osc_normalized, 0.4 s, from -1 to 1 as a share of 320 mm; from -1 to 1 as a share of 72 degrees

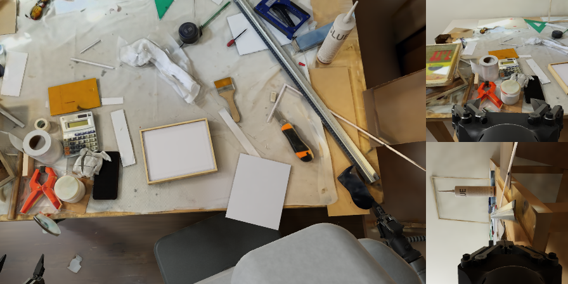R 96 -451 47, 99 5 -12, -12 0 -99, 1. L 294 455 238, 76 -30 -57, -37 -93 0, 89. Camera 127 41 1193, 26 -11 -96, -38 -93 0

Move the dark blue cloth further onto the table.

[-0.004, 0.042, -0.039, -0.005, 0.097, 0.012, 1.00, 0.000, 0.000, 0.000, 0.000, 0.000, 0.000, -1.00]
